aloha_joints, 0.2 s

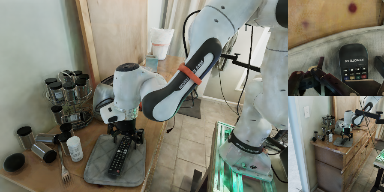R joints 16 13 15 -131 -5 144 -65, 461 280 7, 2 0 -100, -98 -18 -2, 88. Camera 242 610 498, 35 -77 -53, -89 -45 7
[0.282, 0.224, 0.259, -2.281, -0.092, 2.516, -1.128, 1.00]

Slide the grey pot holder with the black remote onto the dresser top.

[0.242, 0.217, 0.248, -2.342, -0.066, 2.541, -1.188, 1.00]
